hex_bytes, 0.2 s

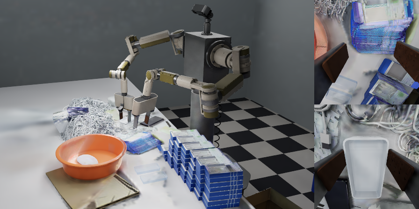R -210 827 1986, 0 100 0, -81 0 59, 63. L -89 717 1659, -18 97 18, 71 0 71, 74. Camera 883, 0 34 94, 100 0 0

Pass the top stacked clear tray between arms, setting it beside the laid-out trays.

8207BA78B8008008004368008008008008008001E5
